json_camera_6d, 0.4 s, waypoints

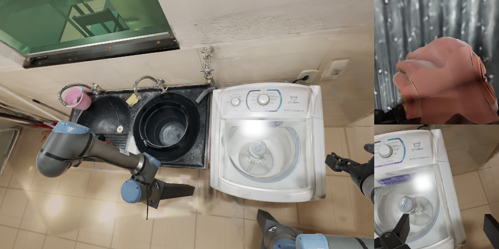R 496 106 563, 37 -20 91, 92 21 -33, 87. L -623 176 1393, 25 48 84, -13 88 -46, 72. Camera 1120, -28 -31 -91
{"right": {"position": [0.496, 0.106, 0.563], "rotation": [0.129, -0.956, -0.262, 0.920, 0.214, -0.329], "gripper": 0.087}, "left": {"position": [-0.623, 0.176, 1.393], "rotation": [0.959, -0.011, -0.284, -0.127, 0.878, -0.462], "gripper": 0.072}}

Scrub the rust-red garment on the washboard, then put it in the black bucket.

{"right": {"position": [0.496, 0.106, 0.563], "rotation": [0.128, -0.956, -0.263, 0.920, 0.214, -0.328], "gripper": 0.088}, "left": {"position": [-0.618, 0.164, 1.402], "rotation": [0.957, -0.012, -0.290, -0.129, 0.878, -0.462], "gripper": 0.033}}
